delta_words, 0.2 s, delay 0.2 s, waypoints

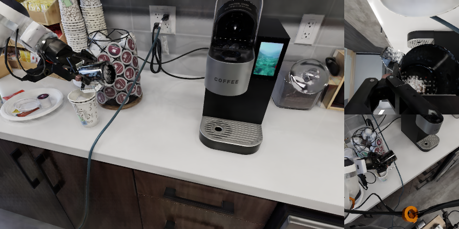R -238 298 594, 83 47 -29, 32 2 95, 70. Camera 490, 0 60 80, 100 0 0

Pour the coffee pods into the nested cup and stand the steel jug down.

R right 15 up 20 near 15 tipaway 12 cw 1 tipleft 31 close 40
